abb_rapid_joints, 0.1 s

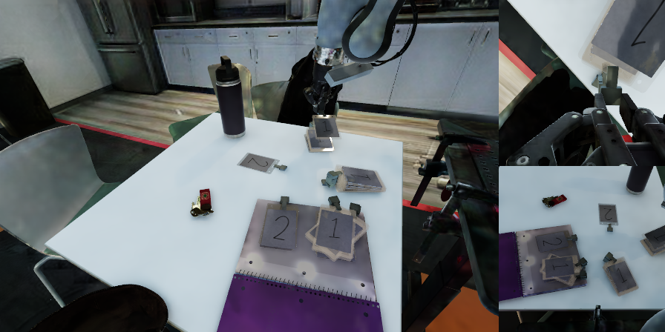R joints -19 35 -6 -124 -23 168 38, 532 -245 106, 8 -18 -98, 66 74 -8, 20. Camera 403 541 467, 37 -70 -61, -91 -42 -7
MoveAbsJ [-19.3,34.8,-5.8,-124.1,-23.2,168.1,38.3], vmax, fine, tool0;
g_MoveTo 20.1;

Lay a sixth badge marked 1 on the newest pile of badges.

MoveAbsJ [-20.4,43.0,-5.3,-116.1,-23.4,167.9,36.2], vmax, fine, tool0;
g_MoveTo 0.0;
